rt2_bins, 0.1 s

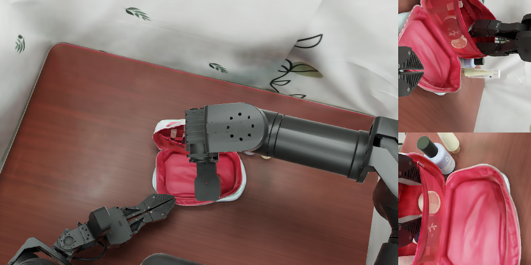R 401 35 92, 29 -9 -95, -25 95 -17, 50. L 229 100 53, 64 -68 -37, -73 -68 -1, 2. Camera 156 7 1018, 26 7 -96, 25 -97 0

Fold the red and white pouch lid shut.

0 127 128 132 128 128 127 137 128 128 128 128 128 128 252
